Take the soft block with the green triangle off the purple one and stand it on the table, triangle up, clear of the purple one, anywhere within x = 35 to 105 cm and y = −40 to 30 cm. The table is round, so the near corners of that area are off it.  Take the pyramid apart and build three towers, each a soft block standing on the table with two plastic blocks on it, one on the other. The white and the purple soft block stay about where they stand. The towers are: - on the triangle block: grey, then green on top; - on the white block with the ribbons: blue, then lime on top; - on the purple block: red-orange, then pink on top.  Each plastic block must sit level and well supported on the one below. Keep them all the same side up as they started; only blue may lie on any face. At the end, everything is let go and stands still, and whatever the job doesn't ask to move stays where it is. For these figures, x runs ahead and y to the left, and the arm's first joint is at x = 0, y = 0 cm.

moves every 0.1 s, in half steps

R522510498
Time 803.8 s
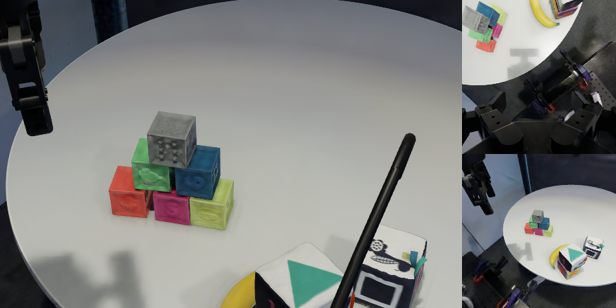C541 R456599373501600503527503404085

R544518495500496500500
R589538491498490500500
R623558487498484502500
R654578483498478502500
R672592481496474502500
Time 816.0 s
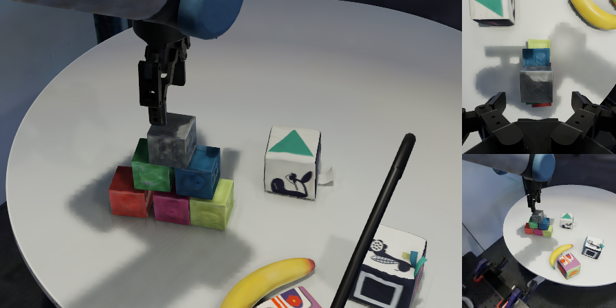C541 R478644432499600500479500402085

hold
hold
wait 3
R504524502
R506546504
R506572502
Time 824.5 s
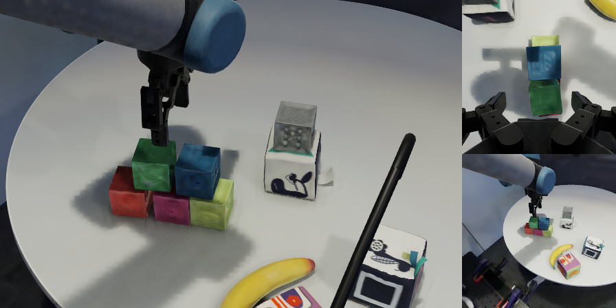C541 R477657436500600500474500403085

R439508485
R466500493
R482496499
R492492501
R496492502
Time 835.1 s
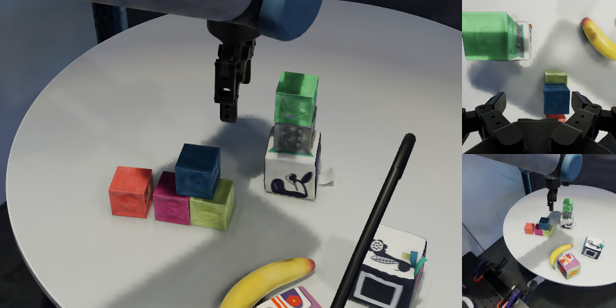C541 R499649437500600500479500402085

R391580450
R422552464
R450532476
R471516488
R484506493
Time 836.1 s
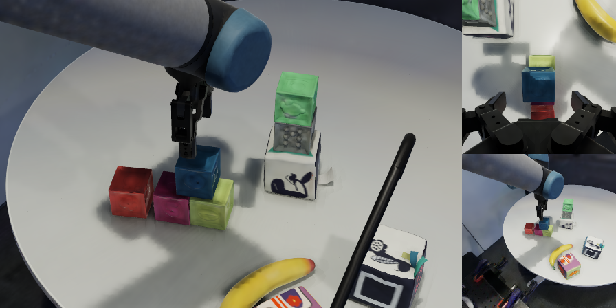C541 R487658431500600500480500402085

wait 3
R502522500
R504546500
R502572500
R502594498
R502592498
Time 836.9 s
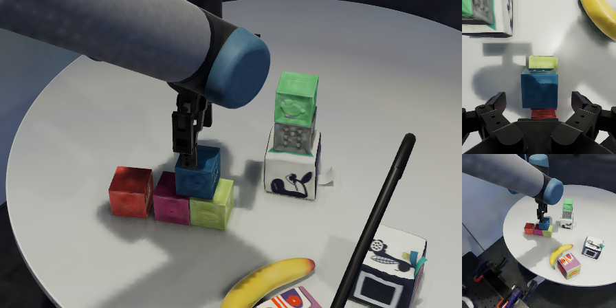C541 R487664432500600501480501402085

R500584496
R500568496
R500554496
R500538496
R500526496
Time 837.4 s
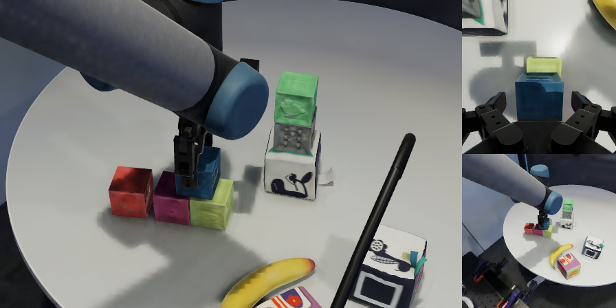C541 R487672432500600501480501402085

R500518496498500500487
R500514496498500500487
R500510498498500500460
R500506498498500500460
R500500500498500500460
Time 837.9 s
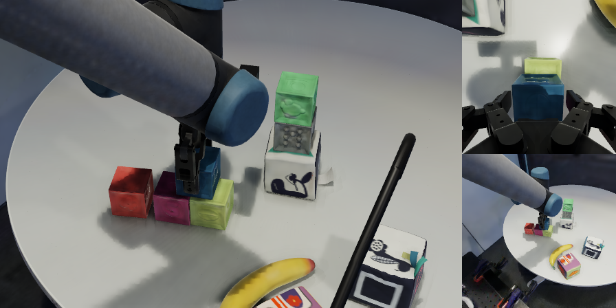C541 R487674431500600500480500402064

R500498500500500500460
R500496502500500500460
R500494502500500500460
R500494502500500500460
R500494502500500500460
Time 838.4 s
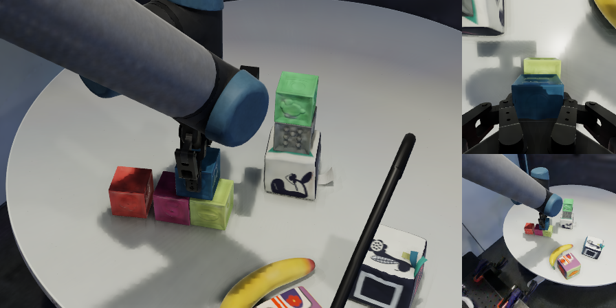C541 R487675431500600500480500402045

R500496502500500500460
R500496502
R500496502
R502496502
R502496502
R502496502
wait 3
R500474500
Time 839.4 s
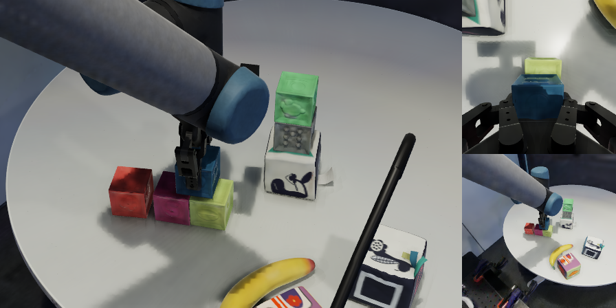C541 R487674431500600500480500402045

R500448500
R517420487
R536402477
R578402450500506500490
R616406424500510500490
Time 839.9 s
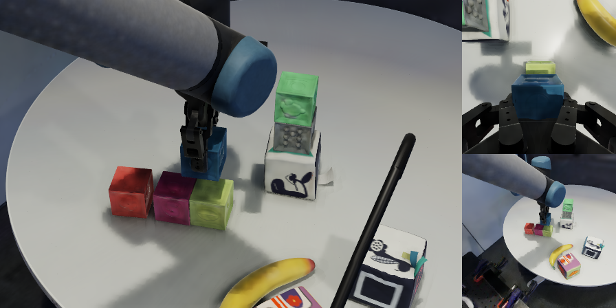C541 R491663429500600500479500402045

R649422405500514500490
R671436390500518500490
R683454381500520500490
R690468376500522500490
R690486376500520500490
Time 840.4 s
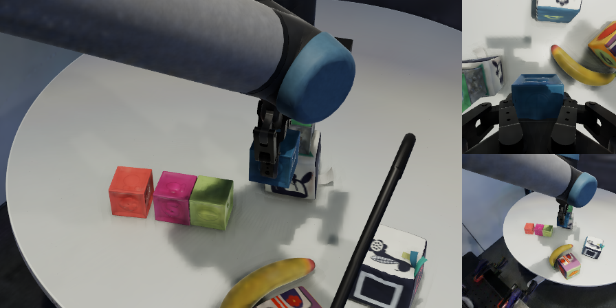C541 R516653414500600500470500404045

R686504377500520500490
R658520393500516502490
R633532410500512502490
R591530437500508502490
R557526460
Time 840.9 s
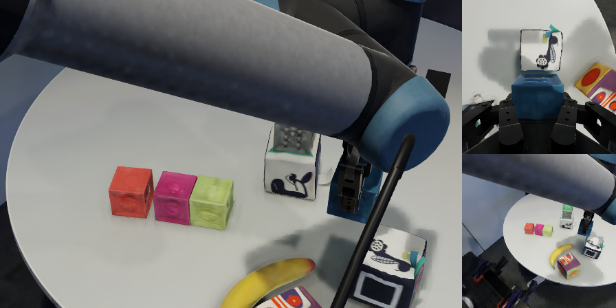C541 R538654399501600500463500407045

R532520476
R515514487
R509512493
R504510494
R502510496
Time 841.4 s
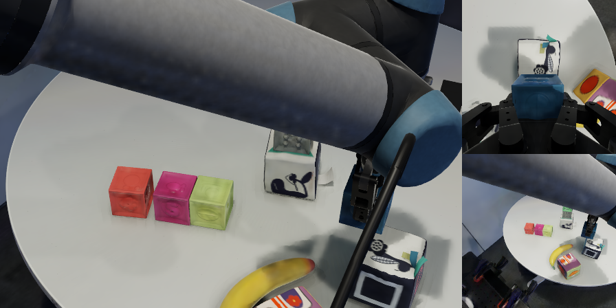C541 R541656397500600500463500407045

R502508498
R500504500
hold
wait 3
R531506490
R564516479
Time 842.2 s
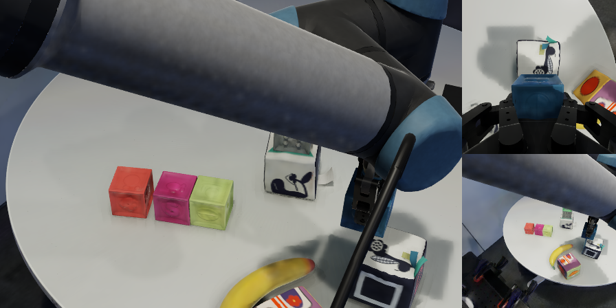C541 R542657397500600500462500407045

R564534479500498500490
R554550480
R533556486
R519554491
R508546497
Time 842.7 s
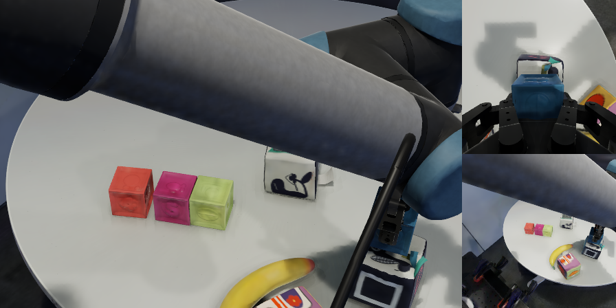C541 R549663395500600500463500407045

R504538498
R500530498
R498524498
R496518496500500502540
R496514496500500502540
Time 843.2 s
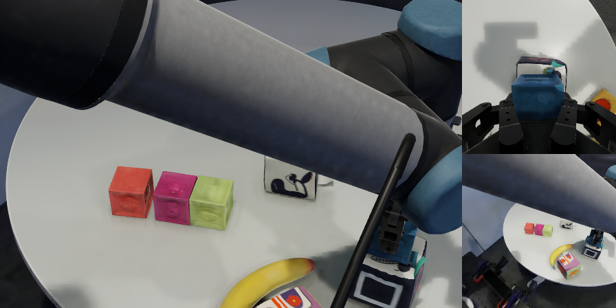C541 R550667395500600500463500407045

R496510496500500502540
R496508496498500500540
R496506498498500500534
R496506498498500500518
R496504498
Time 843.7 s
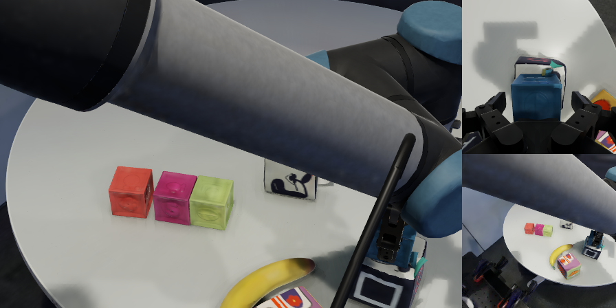C541 R550667394500600500463500407085

R496502500
hold
hold
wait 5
R502474500
R502450500
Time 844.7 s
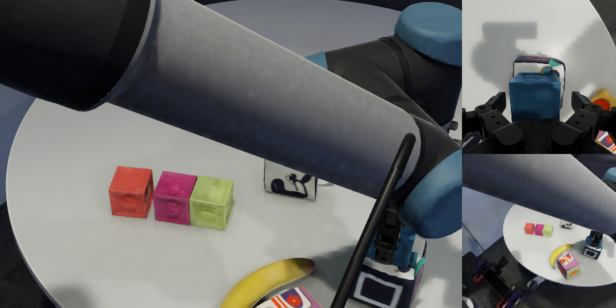C541 R549668394500600499463499407085

R500414500
R500386502
R473390508
R445402514
R398434526502496500500
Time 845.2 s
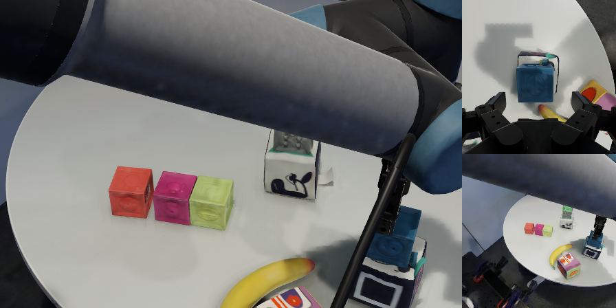C541 R546655395500600499463499407085

R359462536502494500500
R330492547502490500500
R313512554500488500500
R309530566500486498500
R308542572500486498500
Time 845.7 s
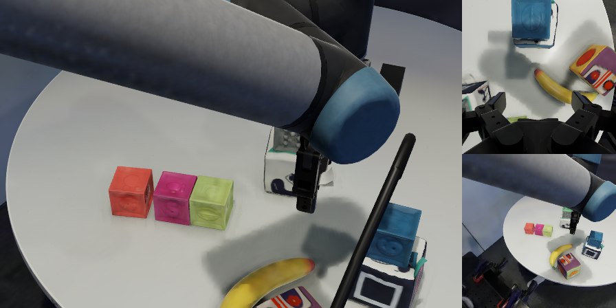C541 R522654402499600500468499405085

R315556584500486498500
R323564593500486500500
R347574609500486500500
R371580621500488500500
R411578616500490500500
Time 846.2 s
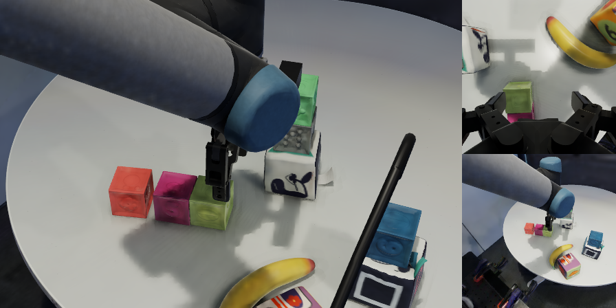C541 R497663417500600499475499403085

R444570606500492500500
R470550576
R486530551
R496516530
R501508516
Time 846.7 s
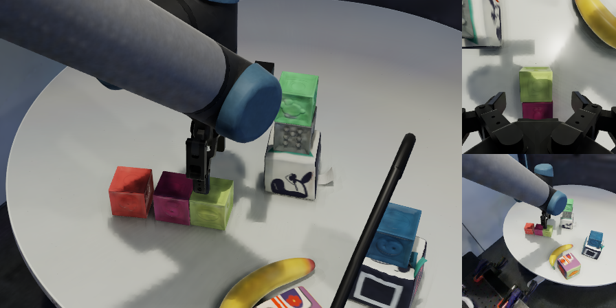C541 R492671428500600499478499403085

R501504508
R504502504
R502500502
hold
hold
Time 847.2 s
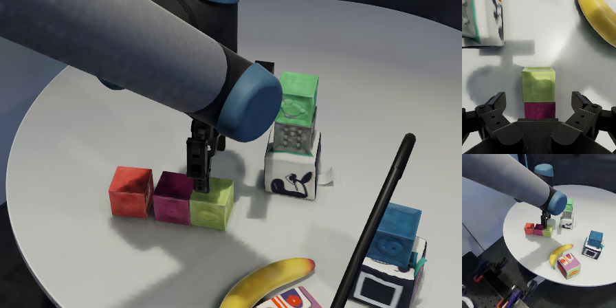C541 R492671429500600500478500403085

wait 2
R502522500
R502544500
R502570500
R500590498
R498590496
R498582496
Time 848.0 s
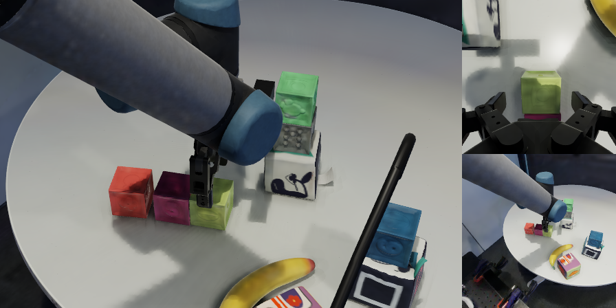C541 R493680429500600500478500403085

R496564494
R496550494
R496534494
R496522494
R496514494500502500487
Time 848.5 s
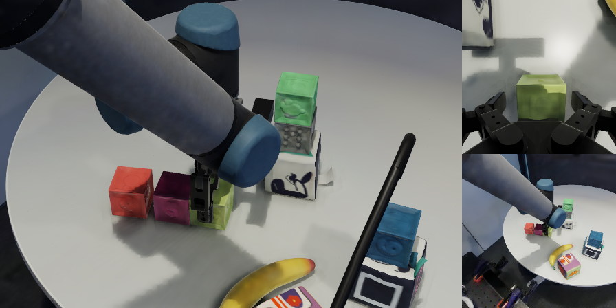C541 R493687429500600500478500403085

R496510494500502500487
R498506496500502500460
R498502496500500500460
R500500498500500502460
R500496498500500500460
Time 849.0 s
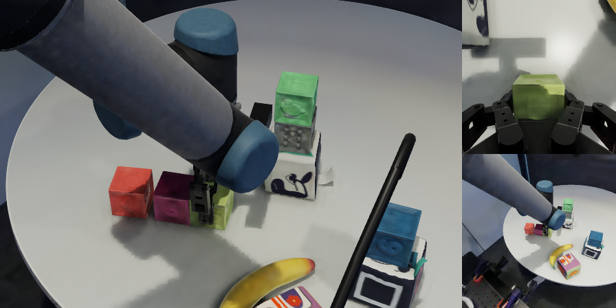C541 R492688429500600500477500403052

R502496500500500500460
R502496500500500500460
R502496500500500500460
R502496500500500500460
R502496500500500500460
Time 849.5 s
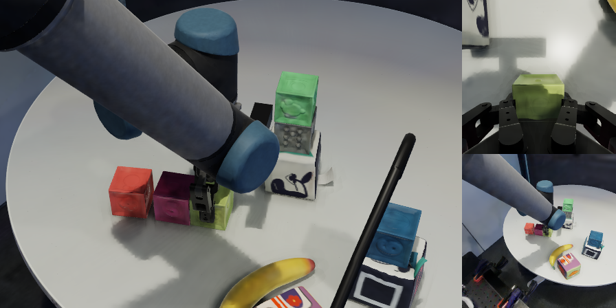C541 R492688429500600500477500403045

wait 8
R500472500
R500446500
R502396500
R502352500
R519316493
R531294486500504498490
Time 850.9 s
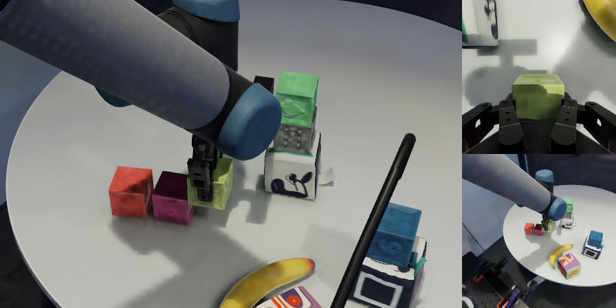C541 R492674428499600500477499403045

R565298467500506498490
R592306449500510498490
R626336427502512498490
R649364411502514498490
R668398398502516498490
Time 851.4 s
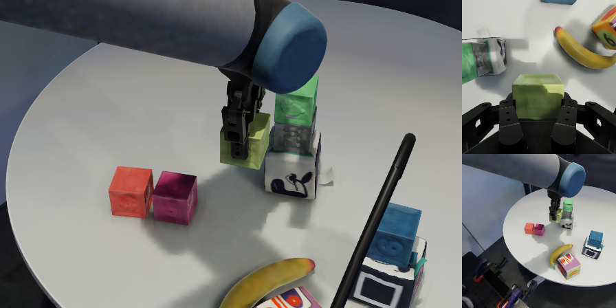C541 R506649419499600499472499404045

R679426391502516498490
R683452387500514498490
R681472387500514498490
R658490403500510498490
R634502418500508498490
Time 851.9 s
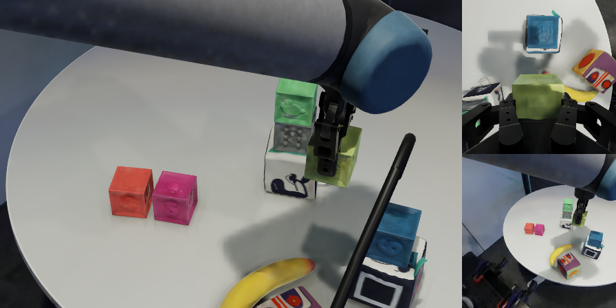C541 R532643403499600500465500406045

R593504443
R559502464
R533498482
R519496491
R512494499
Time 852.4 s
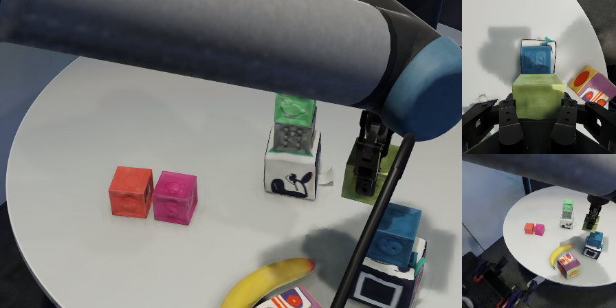C541 R541644398500600500463500407045

R508494501
R504494502
R500496502
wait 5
R529508490
R562518477
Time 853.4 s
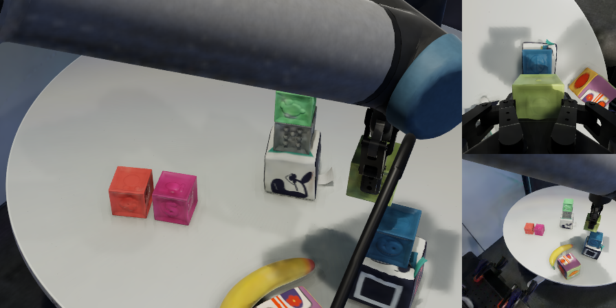C541 R542644397500600500463500407045

R564536477
R554552480
R537556487
R523556492
R512548495
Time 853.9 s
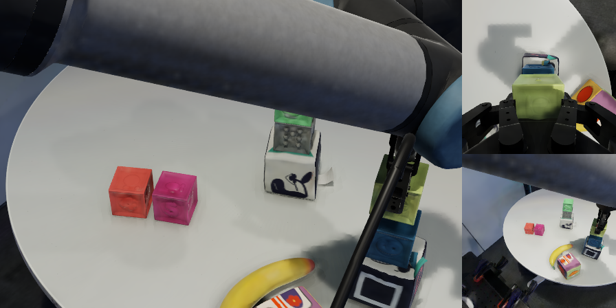C541 R549649395500600500463500407045

R506540496
R504532496
R502526496
R502520496500500502540
R502516496500500502540
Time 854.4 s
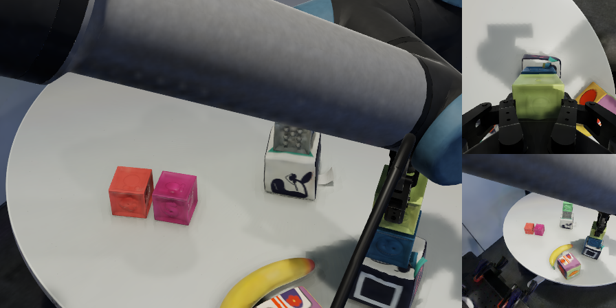C541 R550653395500600500463500407045

R502512496500500502540
R502510496500500502540
R502508496500500500534
R502506496500500500518
R502504498
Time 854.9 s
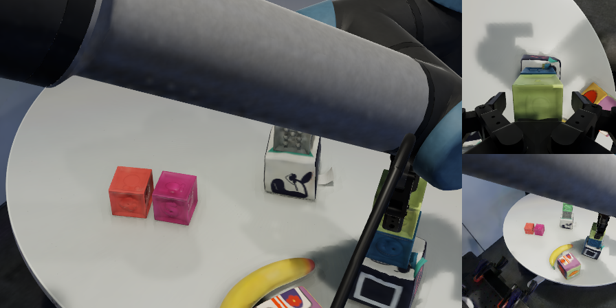C541 R550655395500600500463500407085

R500502498
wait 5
R500470500
R500444500
R492408505
R483378511
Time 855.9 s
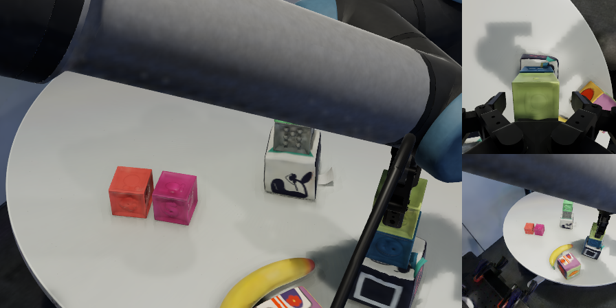C541 R549651394499600500463499407085

R444392528500498500500
R406412547500496498500
R365456566500492498500
R334494578502490498500
R313528584502486500500
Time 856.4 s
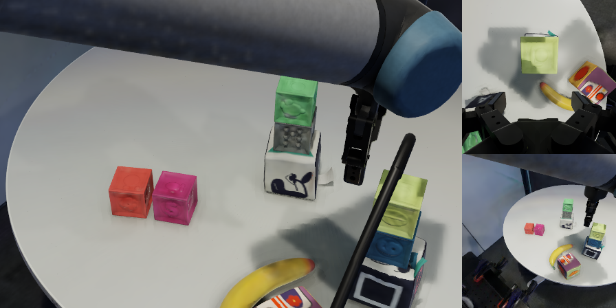C541 R535641401499600500466499406085

R305552588502486500500
R301568589500484500500
R301576589500484498500
R301582589500482498500
R303586588500482498500
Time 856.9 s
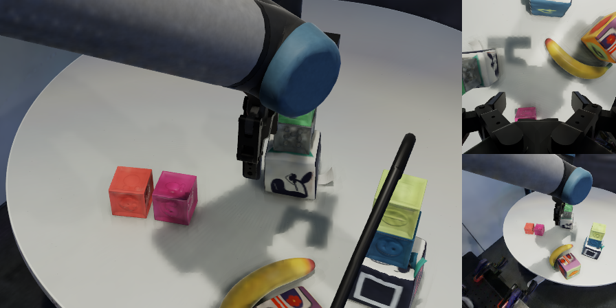C541 R506652415499600500473499404085

R303588588500482498500
R303590588500482500500
R305590586500484500500
R307588584500486500500
R332572574500490500500
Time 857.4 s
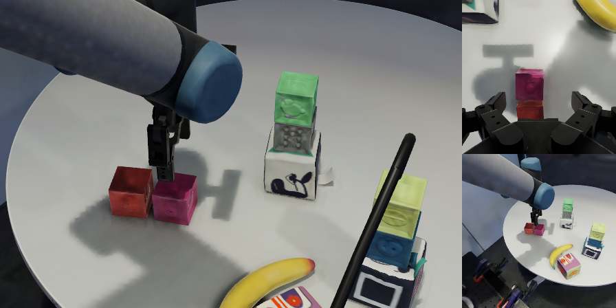C541 R477665428500600500482500402085

R355558561500492500500
R399538543
R436524527
R463514515
R481508509
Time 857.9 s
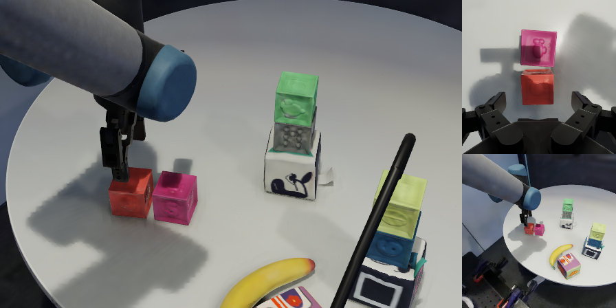C541 R463670434500600500484500401085

R490504505
R494502504
R496502502
hold
hold
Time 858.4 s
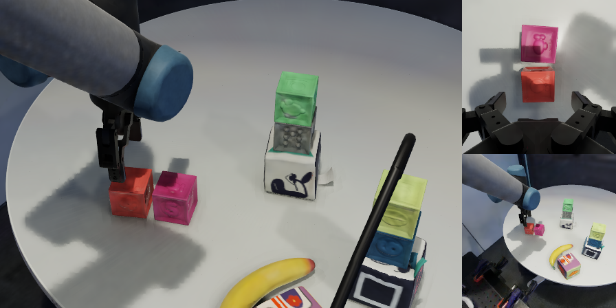C541 R462671434500600500485500401085

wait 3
R502522500500498500500
R504544500500494500500
R504570500
R502588500
R502586498
R500578498
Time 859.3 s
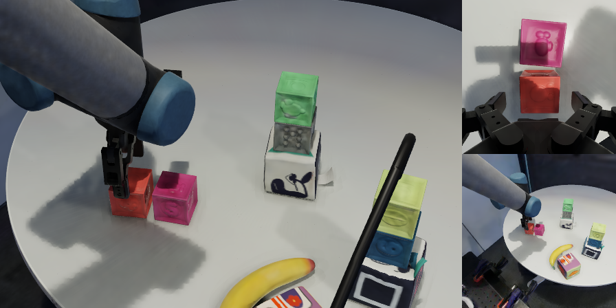C541 R462681435500600500487500401085

R500560498
R500546498
R500532496
R500520496
R500512496500500500487
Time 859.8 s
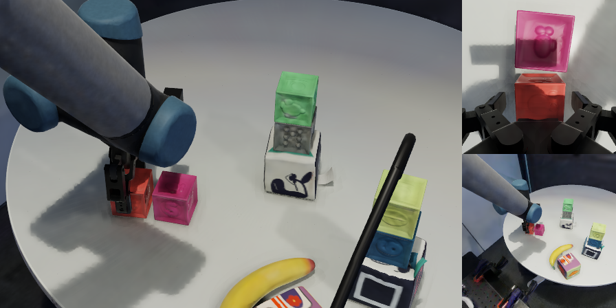C541 R462687435500600500487500401085

R500506498500500500487
R500502498500500500460
R500500498500500500460
R500500498500500500460
R502498498500500500460
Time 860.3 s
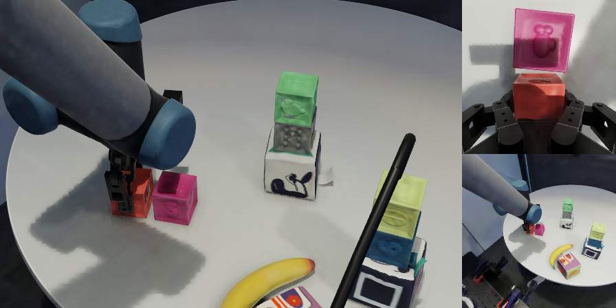C541 R462688434500600500487500401051

R502498500500500500460
R502498500500502500460
R502498500500502500460
R502498500500502500460
R502472500
R500446500
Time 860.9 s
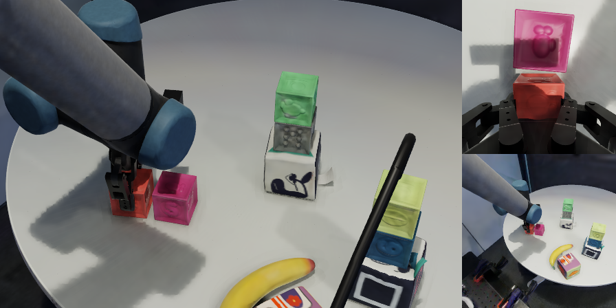C541 R462687434500600500487500401045

R500396498
R502352500
R511318493502498500490
R517296483502494500490
R540306449502486498490
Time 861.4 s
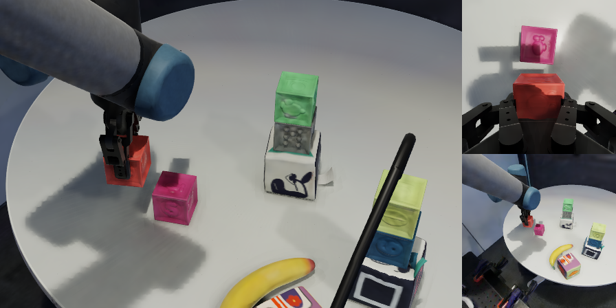C541 R462667433499600499488499401045

R560324418502478498490
R585364382502468498490
R603398353502462498490
R613438334500456500490
R620466322500452500490
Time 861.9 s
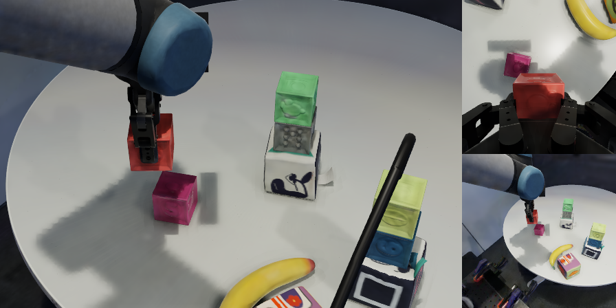C541 R475649415500600500504500400045

R622492317500450500490
R622508315500448500490
R622520315500448498490
R622528315500450498490
R620534318500454498490
